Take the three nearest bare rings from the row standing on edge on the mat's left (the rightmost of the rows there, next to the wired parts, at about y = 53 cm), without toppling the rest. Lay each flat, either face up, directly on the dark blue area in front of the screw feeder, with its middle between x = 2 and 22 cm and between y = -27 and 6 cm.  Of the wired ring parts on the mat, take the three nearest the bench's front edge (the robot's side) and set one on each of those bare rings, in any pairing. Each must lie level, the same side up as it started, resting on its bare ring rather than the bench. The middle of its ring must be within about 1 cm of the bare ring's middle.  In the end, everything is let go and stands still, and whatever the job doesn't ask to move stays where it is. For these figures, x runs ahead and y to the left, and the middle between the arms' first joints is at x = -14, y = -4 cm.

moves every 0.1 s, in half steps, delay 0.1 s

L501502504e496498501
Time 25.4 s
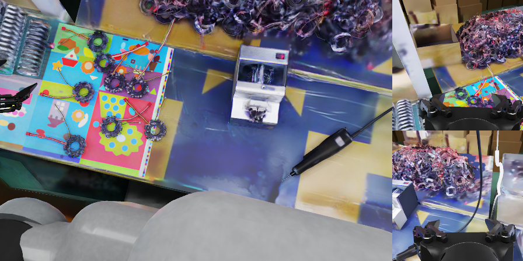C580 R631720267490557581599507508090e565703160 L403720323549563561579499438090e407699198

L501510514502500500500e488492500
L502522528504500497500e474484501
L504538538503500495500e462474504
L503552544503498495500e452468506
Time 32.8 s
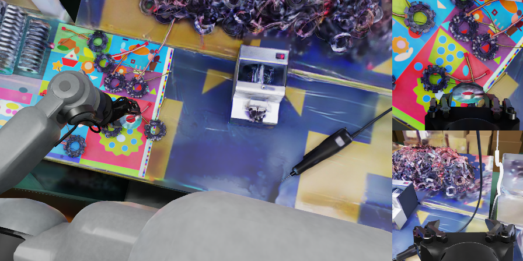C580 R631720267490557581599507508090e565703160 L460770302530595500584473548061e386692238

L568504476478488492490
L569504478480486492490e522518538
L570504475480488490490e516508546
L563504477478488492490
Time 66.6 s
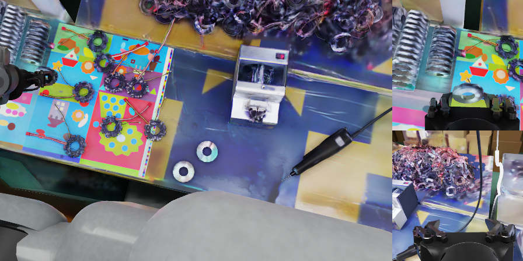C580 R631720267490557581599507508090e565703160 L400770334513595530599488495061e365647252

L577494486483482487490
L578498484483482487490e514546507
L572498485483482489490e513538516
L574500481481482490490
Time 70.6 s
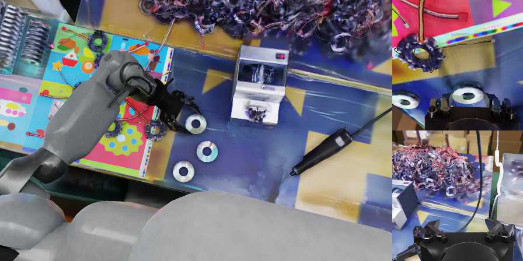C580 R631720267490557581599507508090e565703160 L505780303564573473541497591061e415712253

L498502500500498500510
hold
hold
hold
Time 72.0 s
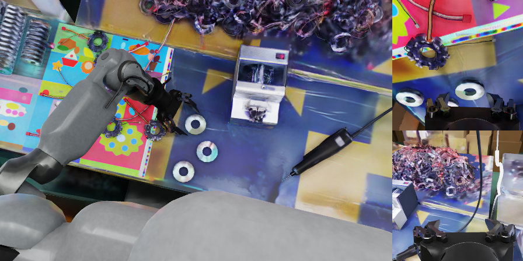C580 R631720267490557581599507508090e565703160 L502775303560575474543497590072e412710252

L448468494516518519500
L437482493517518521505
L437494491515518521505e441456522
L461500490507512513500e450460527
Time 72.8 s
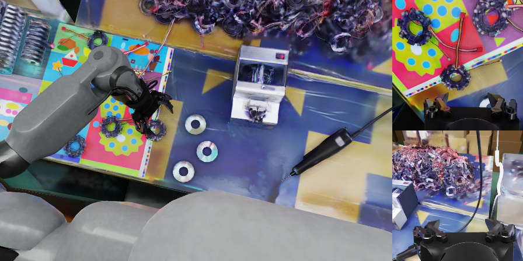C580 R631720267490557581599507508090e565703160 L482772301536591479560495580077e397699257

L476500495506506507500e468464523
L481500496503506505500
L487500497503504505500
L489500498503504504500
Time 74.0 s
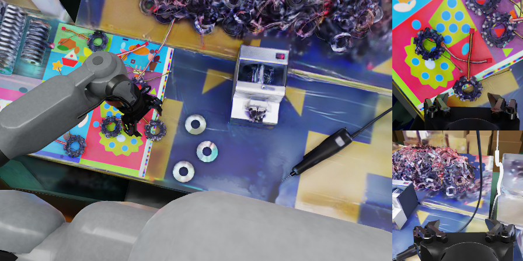C580 R631720267490557581599507508090e565703160 L474772300527595482565496576077e389690262

hold
hold
hold
L502510500
L504522497
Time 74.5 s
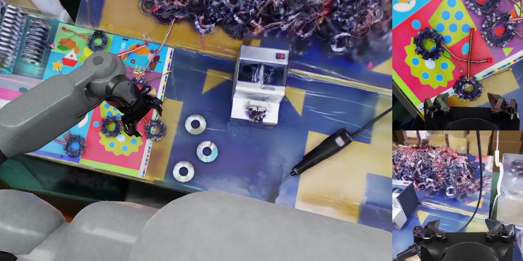C580 R631720267490557581599507508090e565703160 L474772300527595482565496575077e389690262

L505532497
L507538493500502502500
L504534491
L506526491
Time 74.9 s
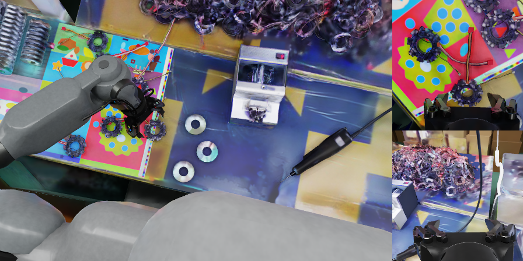C580 R631720267490557581599507508090e565703160 L475778299526595483566496575077e391692263

L501516496e500496508
L501508496e498492511
L498502502500500500470
L500500502500500500470
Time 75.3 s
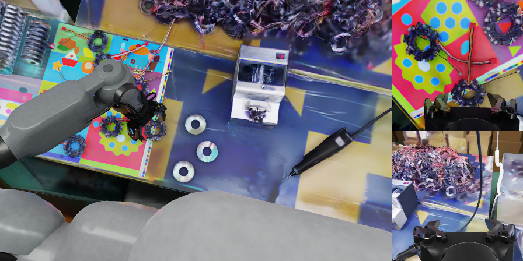C580 R631720267490557581599507508090e565703160 L476781298526595482566496575073e391692263

L498500500500500500478
L500500500500500500487
L500500500500500500487
L500500500500500500487
L500486500
L500472500
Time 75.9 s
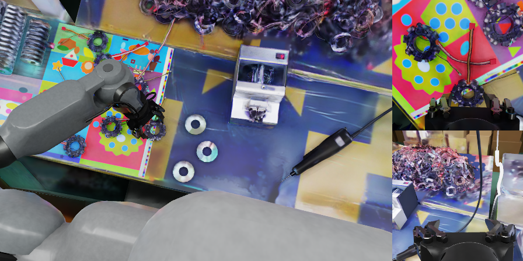C580 R631720267490557581599507508090e565703160 L476781298526595482566496575061e391691264

L500456502
L503446504
L503464504
L503486504
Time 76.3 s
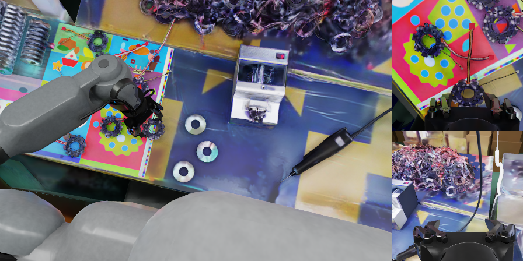C580 R631720267490557581599507508090e565703160 L476773298526595482566496575061e389689264

hold
hold
L510498500
L521494502
L544492507
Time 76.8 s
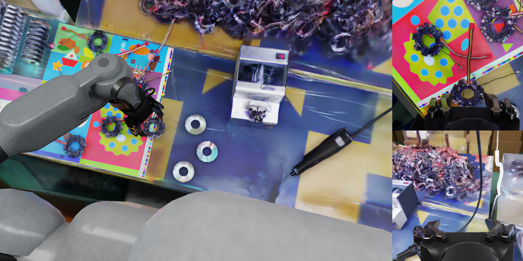C580 R631720267490557581599507508090e565703160 L477772298526595482566496575061e390690265

L559492508
L569494510
L571498510e548518543
L570502512e549514547
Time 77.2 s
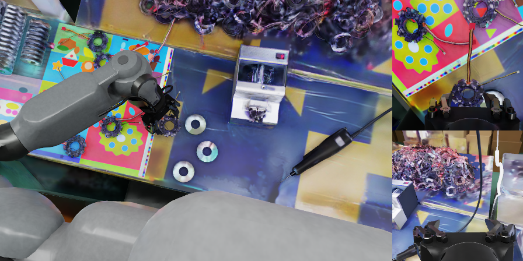C580 R631720267490557581599507508090e565703160 L489771300526595482566496575061e397695269

L560506512
L542508508
L529514504498502500490
L523520503e519498523
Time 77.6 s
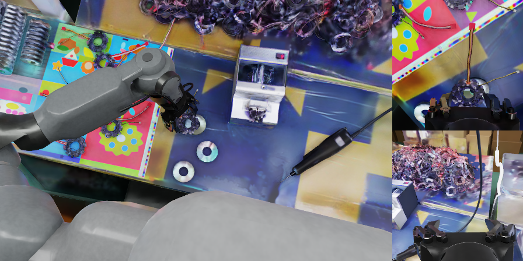C580 R631720267490557581599507508090e565703160 L500771301527595482566496575061e405697275

L521520504e515494523
L515516505
L513512503
L509512502
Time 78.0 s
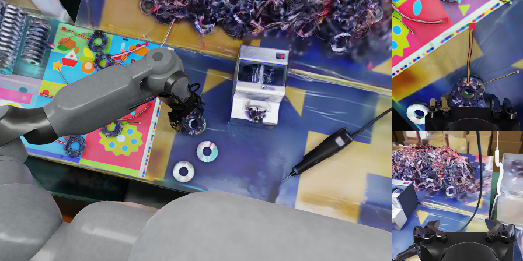C580 R631720267490557581599507508090e565703160 L503775302526595481567497574061e408697278

L505512503
L502512502
L502510502e500494510
L504510499e500494510
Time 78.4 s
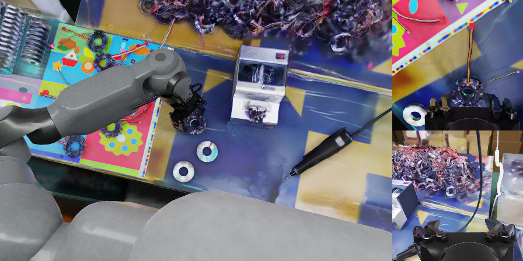C580 R631720267490557581599507508090e565703160 L504777302526595481566496575061e410698279

L500510502
L500508502
L502504502
hold
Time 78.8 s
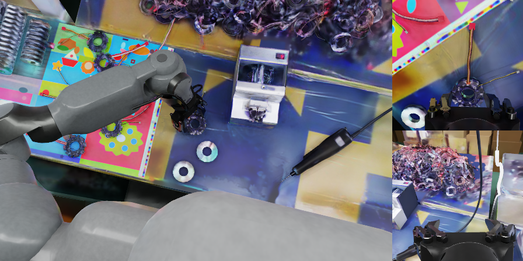C580 R631720267490557581599507508090e565703160 L504778302526595481566497575061e410697280

hold
hold
L500502500502500500516
L500502500502500500516
L500500498500500500513
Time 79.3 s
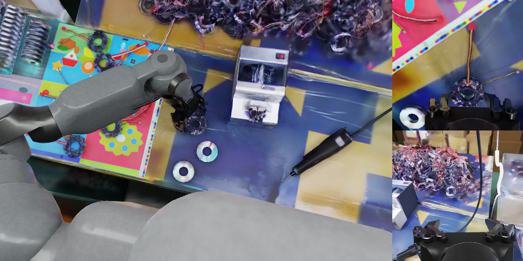C580 R631720267490557581599507508090e565703160 L505778302526595482566496575068e410698280

hold
hold
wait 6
L498492500
L496482499
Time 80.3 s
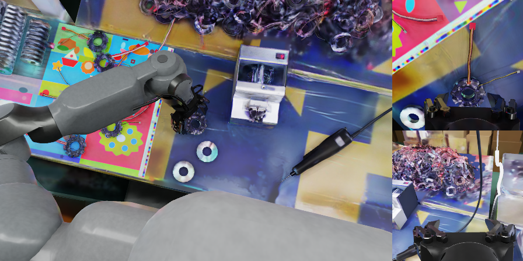C580 R631720267490557581599507508090e565703160 L505778302526595482567496575076e409697280

L481470498
L467462499
L448472496
L439482490
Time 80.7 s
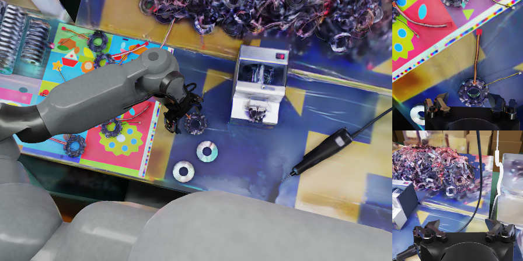C580 R631720267490557581599507508090e565703160 L499773302526595482566496575076e404694279

L432494488
L432498489
L430500488
L428500488
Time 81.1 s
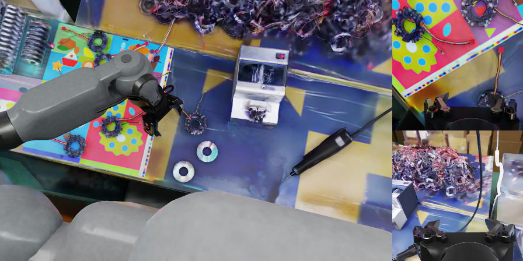C580 R631720267490557581599507508090e565703160 L485772299526595482566496575076e393688273

L431500490
L431500490e457472462
L430500488e461474459
L428500488
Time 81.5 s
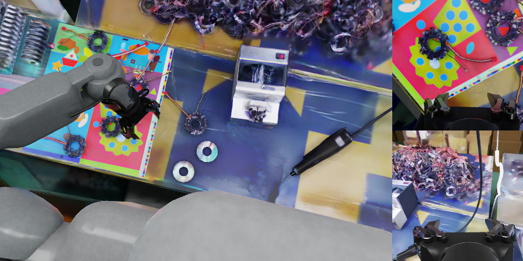C580 R631720267490557581599507508090e565703160 L471772297526595482566496575076e383680267

L429500490
L429500490
L428502488e468464466
L428502488e472466463
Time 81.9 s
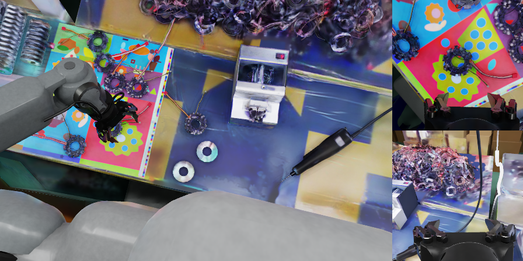C580 R631720267490557581599507508090e565703160 L456772295526595482566496575076e375671261

L428502488
L425500491
L425502491
L426502489e480454482
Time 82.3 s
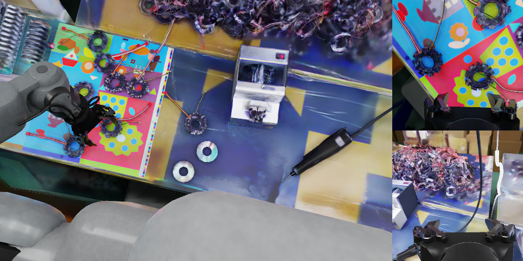C580 R631720267490557581599507508090e565703160 L442772293527595482567496575076e370662256

L428502488e482456481
L437502491
L452502494
L462502494
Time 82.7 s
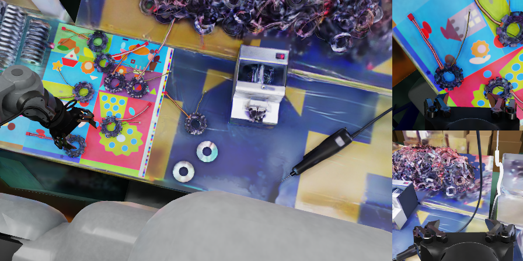C580 R631720267490557581599507508090e565703160 L429772291527595482566496575076e366653254

L466502495
L469502496
L474502495
L481502496
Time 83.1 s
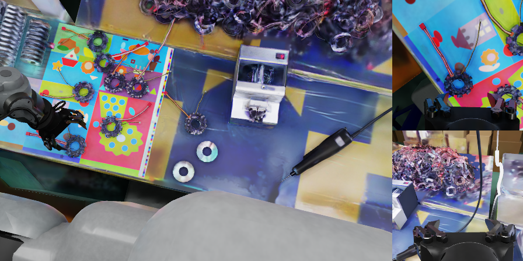C580 R631720267490557581599507508090e565703160 L423772290527595482566496575076e365648254

L485502497e498498492
L487502497e498500492
L489502498
L489500498
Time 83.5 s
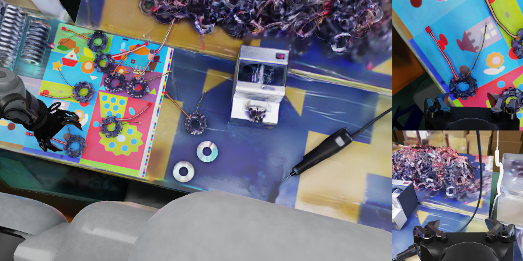C580 R631720267490557581599507508090e565703160 L420772289526595482566496575076e365646253

L488500500
L488500500
L492500500
L496500499
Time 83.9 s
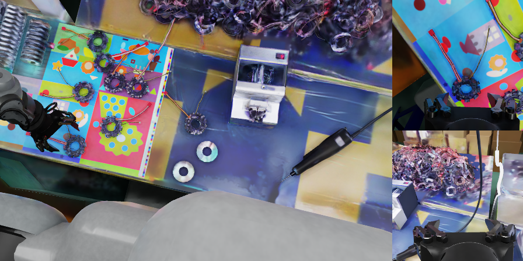C580 R631720267490557581599507508090e565703160 L418772289526595482566496575076e365645254

hold
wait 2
L501512496
L503524493
L506534489
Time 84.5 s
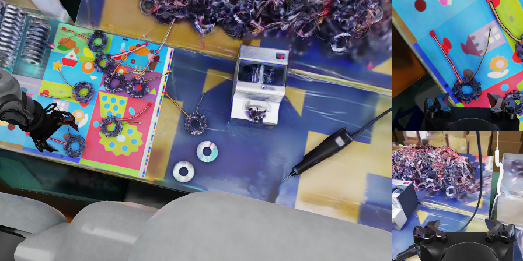C580 R631720267490557581599507508090e565703160 L418774289526595482566496575076e365646253

L506538491
L507532493
L505524497
L502514500e505528483
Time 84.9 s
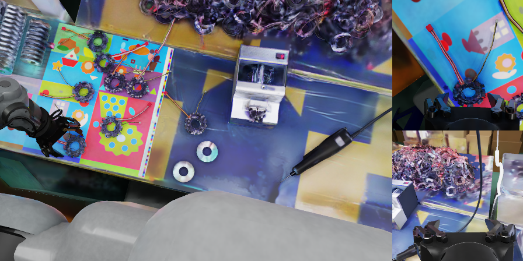C580 R631720267490557581599507508090e565703160 L419780287526595481566496575076e366653251

L502508500e502524481
L500504500500500500471
L498502502500500500471
L500500502500500500479
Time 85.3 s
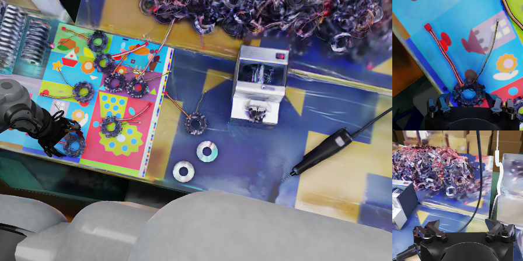C580 R631720267490557581599507508090e565703160 L419782287526595481567496575064e366656249

L500500502500500500488
L500500502500500500488
L500500502500500500488
L500486502
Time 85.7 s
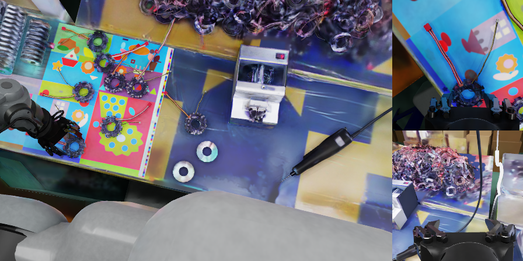C580 R631720267490557581599507508090e565703160 L419782287526595481567496574060e366656249

L500472500
L500456502
L502448500
L502466500
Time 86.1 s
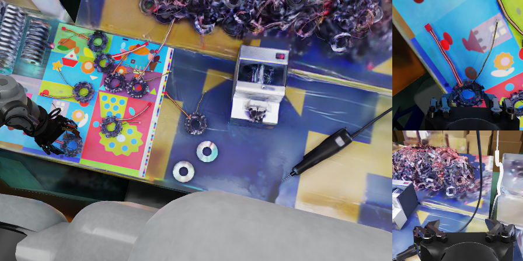C580 R631720267490557581599507508090e565703160 L419775287527595481566496575060e365650251

L502490498
L503500495
hold
hold
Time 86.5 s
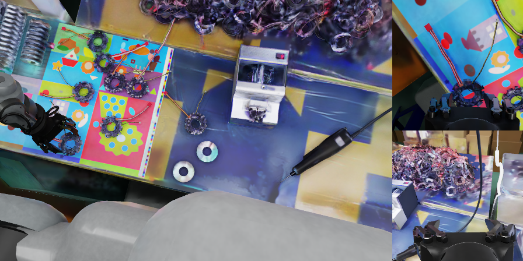C580 R631720267490557581599507508090e565703160 L419773287526595481567496574060e365646252

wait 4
L509498496
L519496494
L543492489
L559490488
L573492487
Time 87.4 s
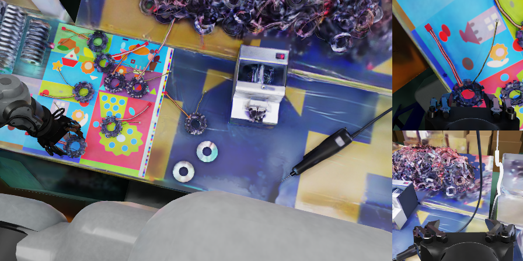C580 R631720267490557581599507508090e565703160 L424772285526595481566497575060e365648251

L575496487e510566469
L577498486e515576464
L577498486
L577496486
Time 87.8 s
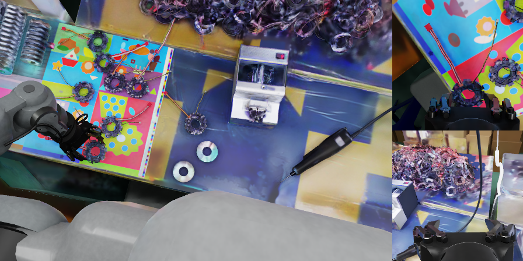C580 R631720267490557581599507508090e565703160 L438772282526595481567497575060e368660246

L577496488
L577498486e530572479
L575498487e535570483
L577496486
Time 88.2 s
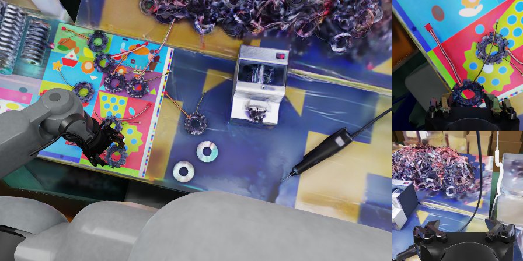C580 R631720267490557581599507508090e565703160 L453772278525595481567497575060e373674244

L575496489
L577498486
L575498487
L575498487e532536526
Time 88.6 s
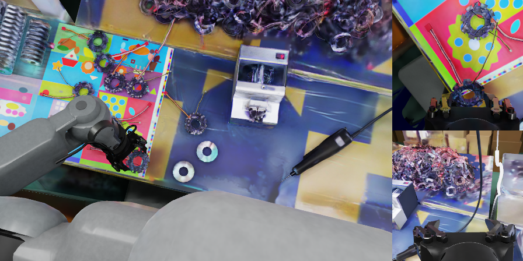C580 R631720267490557581599507508090e565703160 L467772275526595481566497575060e380685243

L575498487e532532534
L573498487
L574498485
L569502486
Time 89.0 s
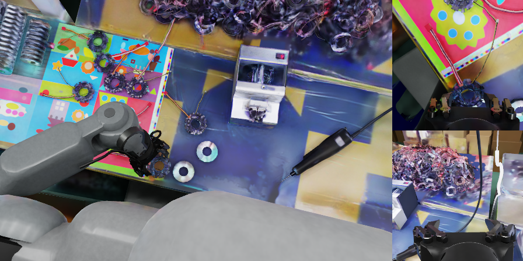C580 R631720267490557581599507508090e565703160 L482771272526595481566497575060e387693248

L557508490e530520537
L541510491e517506543
L524516499
L520520498
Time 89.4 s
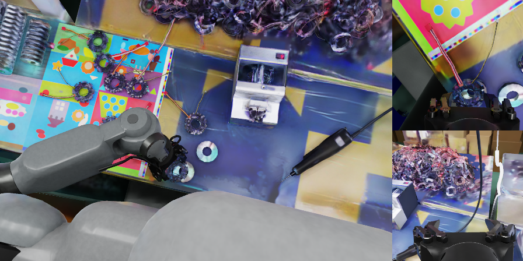C580 R631720267490557581599507508090e565703160 L492773269526595481567496575060e394698253

L515520501
L513516501e504496528
L509512502e501490533
L503510504
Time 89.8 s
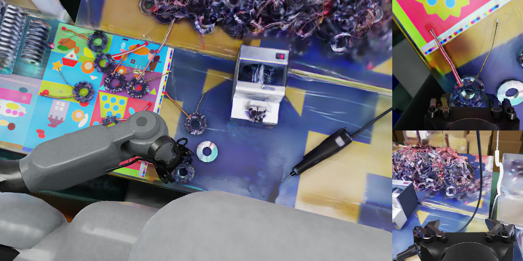C580 R631720267490557581599507508090e565703160 L496776268527594481566496575060e396699255

L503510504
L503510504
L501510504e498492521
L501510504e497490525
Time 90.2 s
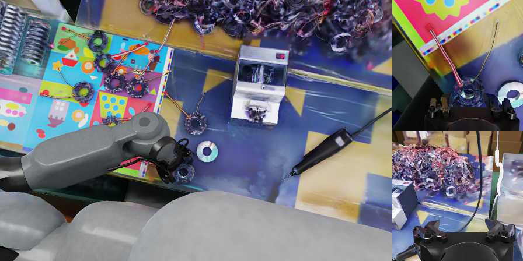C580 R631720267490557581599507508090e565703160 L496778268527594481567496575060e396699257

L497510507
L499506504
L499504504
L499504504
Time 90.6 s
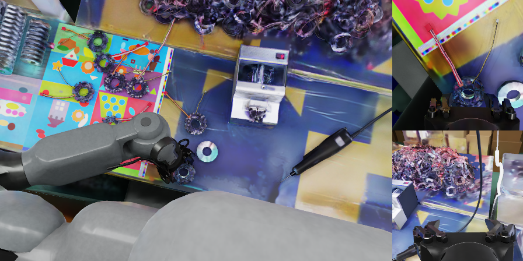C580 R631720267490557581599507508090e565703160 L496779268527595481567496574060e396697260

L499504504
L499504504
L499504504
L499504504
L499504504
L499504504
L499504504
L499504504
L499504504
L499504504
L499504504502500502517
L499504504502500502517
L498502502502500500513
hold
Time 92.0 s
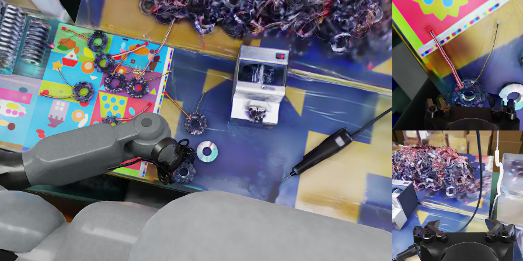C580 R631720267490557581599507508090e565703160 L496780268526595482567496574074e396698260

hold
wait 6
L498492502
L496482503500498500500
L484470511500496500500
